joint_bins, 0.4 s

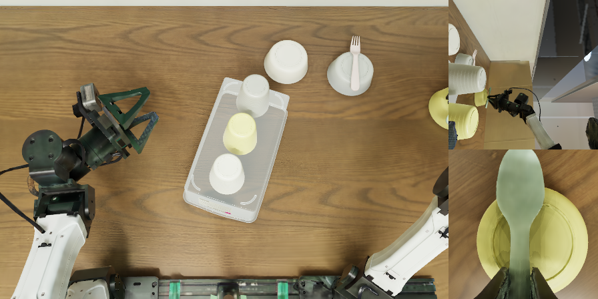R joints -36 127 102 -39 -1 -1, 431 -563 77, 35 -24 -91, -58 -81 -1, 16. L joints 6 63 28 35 54 -91, 322 146 280, 67 -74 -1, 2 0 100, 92. Camera 35 16 889, 32 -1 -95, 0 -100 1

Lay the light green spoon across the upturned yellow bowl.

128 128 128 129 130 128 30 128 128 128 128 128 128 255
